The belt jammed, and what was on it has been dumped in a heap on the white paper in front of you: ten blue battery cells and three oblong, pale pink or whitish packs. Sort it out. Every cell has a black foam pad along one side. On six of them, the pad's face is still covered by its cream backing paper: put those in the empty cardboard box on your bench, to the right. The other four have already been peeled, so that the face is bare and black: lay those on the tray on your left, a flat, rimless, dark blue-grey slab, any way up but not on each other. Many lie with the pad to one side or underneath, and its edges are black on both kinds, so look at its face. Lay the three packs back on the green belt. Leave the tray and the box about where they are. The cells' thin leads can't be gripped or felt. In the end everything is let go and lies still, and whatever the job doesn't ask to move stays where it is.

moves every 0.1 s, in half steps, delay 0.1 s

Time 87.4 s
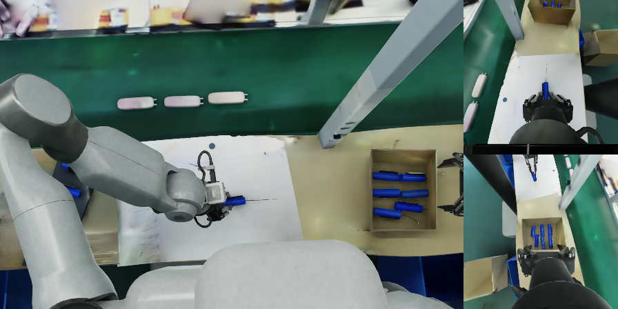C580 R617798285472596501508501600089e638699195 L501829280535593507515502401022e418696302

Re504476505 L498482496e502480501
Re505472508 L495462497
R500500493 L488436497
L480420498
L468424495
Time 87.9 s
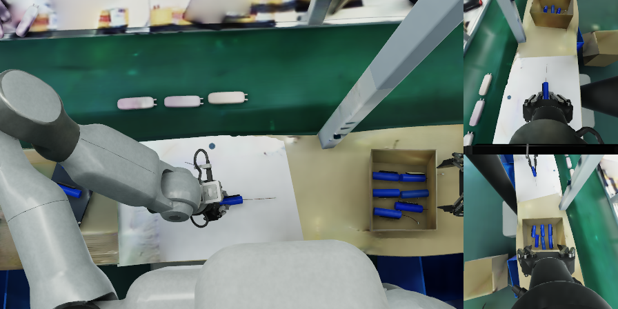C580 R617798285472596501507501600089e639697196 L499820280534594507516502401022e415689301

L457434493
Re503476507 L460452493
Re504474509 L474464494
L487482495
L495494497
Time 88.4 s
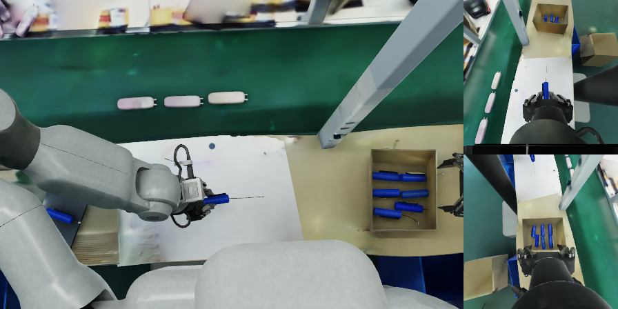C580 R617798285472596501507501600089e639694196 L491808279535593507516502401022e406676295

hold
hold
hold
hold
hold
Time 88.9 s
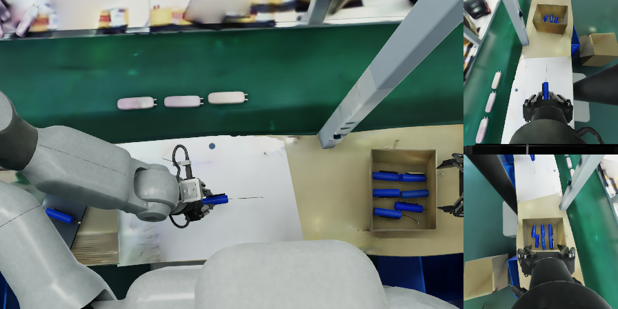C580 R617798285472596501507501600089e639693197 L491807279535593507515502401022e405675294

hold
hold
L475500495500504500490
L448500490500506500490
L411500484499508502490
L391498479499512502490
